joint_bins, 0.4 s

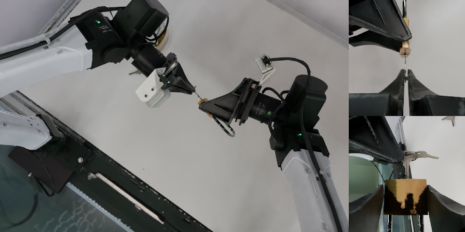R joints 24 107 69 0 -69 28, 303 5 183, -12 97 -22, 46 -14 -88, 56. L joints -19 88 63 -32 62 84, 298 65 196, -3 -93 -38, -84 23 -49, 1. Camera 142 3 749, 15 10 -98, 57 -82 1

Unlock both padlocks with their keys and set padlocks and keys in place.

128 128 128 128 128 128 47 122 127 125 139 124 119 0
